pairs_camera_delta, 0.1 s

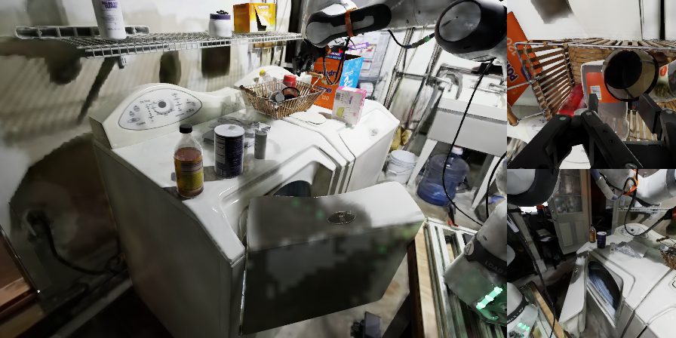R 208 -408 1103, -3 49 87, -82 48 -30, 42. Camera 427, 7 -85 -52

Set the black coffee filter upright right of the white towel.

position x=+0 y=-3 z=+3 rotation rx=-0.1 ry=-0.1 rz=-0.4 grip=+1
